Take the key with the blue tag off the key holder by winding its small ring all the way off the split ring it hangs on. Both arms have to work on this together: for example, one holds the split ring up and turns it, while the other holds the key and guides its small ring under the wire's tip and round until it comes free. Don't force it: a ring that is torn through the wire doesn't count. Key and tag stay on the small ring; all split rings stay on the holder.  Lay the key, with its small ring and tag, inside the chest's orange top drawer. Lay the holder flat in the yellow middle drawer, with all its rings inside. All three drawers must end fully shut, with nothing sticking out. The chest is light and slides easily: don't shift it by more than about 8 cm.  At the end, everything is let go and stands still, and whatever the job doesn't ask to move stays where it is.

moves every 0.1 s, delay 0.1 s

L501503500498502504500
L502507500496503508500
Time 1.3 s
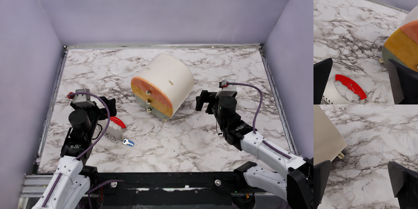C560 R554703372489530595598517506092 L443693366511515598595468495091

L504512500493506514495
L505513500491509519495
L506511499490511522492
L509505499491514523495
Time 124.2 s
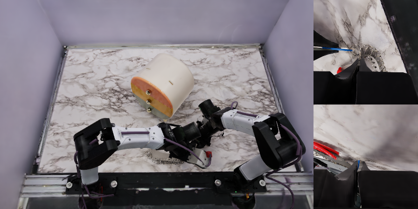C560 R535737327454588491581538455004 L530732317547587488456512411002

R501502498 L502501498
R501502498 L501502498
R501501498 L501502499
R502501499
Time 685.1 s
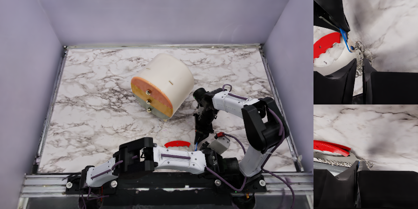C560 R542735333476594476597520483004 L543731321511574566580533450013

R498499505 L498503504500503499500
R499499503 L497507504500504499500
R499500502 L498509505500504499500
L498509506500503499500
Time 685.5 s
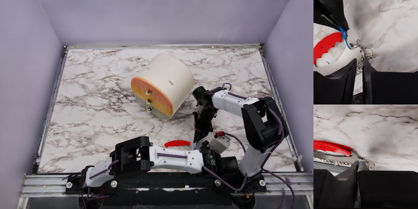C560 R542734335476594477596520483004 L543729321514574566579532448013

L499508506
L500508505
L499508503
L498509502
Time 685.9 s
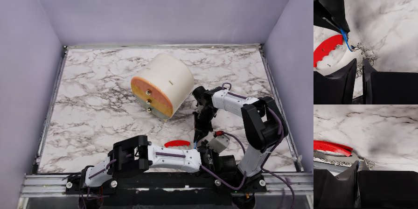C560 R542734335476594477597520483004 L543729322516573566579531447013

L498509502
L498509502
L498507502
L499505501
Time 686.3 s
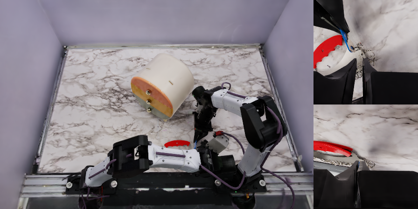C560 R542734335477594476597520483004 L542730322516573567579531447013

L501503499
L501502498
L501502498
L500502498
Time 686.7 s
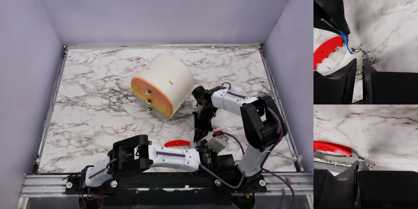C560 R542734335477594476597520483004 L542731323516573567579531447013

L500502498
L500502498
L500501498
L500501499
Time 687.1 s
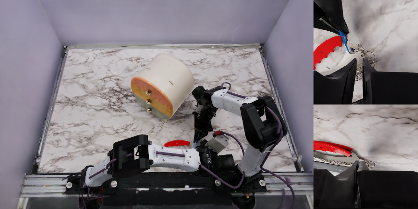C560 R542734335477594476597520483004 L542731323516573566579531446013

hold
R500500501
R501501502 L500502501501500499500
R501501503 L501503502501499499500
R501502503 L501503503
R501501503 L502502504501498498500
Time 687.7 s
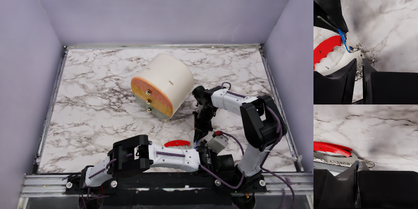C560 R542735335477594475597519483004 L542731323517573566579530446013

R500501503 L503503504502497498500
R500501503 L503504505502496497500
L503505506502496497500
L503507507502496497500
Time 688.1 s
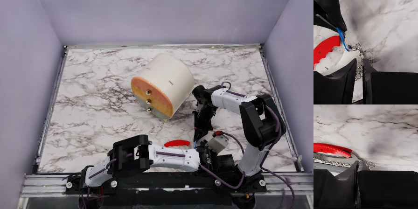C560 R542735336477594475597519482004 L543731323517573566579530446013

L502509507502496498500
L501511507502496499500
L500512507502496500500
L499512506502497500500
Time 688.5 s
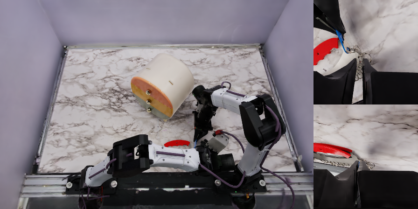C560 R542735336477594475597519483004 L544731323518573566580528447013

L499512506502497500500
L498512506502497501500
L498512505502497501500
L497511505502497501500
